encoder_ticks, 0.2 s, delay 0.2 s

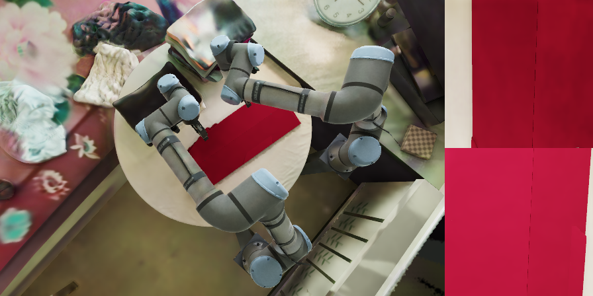R joints -69 -119 -82 -101 108 116, 504 -166 145, -58 10 -81, -80 14 59, 49. L joints -101 -130 -62 -113 89 -91, 546 67 145, -57 10 -81, 80 -14 -58, 51. Camera 347 183 1360, 8 -11 -99, -75 -66 1
1268,697,1114,901,3274,3367,49,902,568,1340,761,3065,1014,51

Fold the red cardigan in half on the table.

1288,803,1109,924,3221,3419,55,902,673,1312,813,3067,1013,55
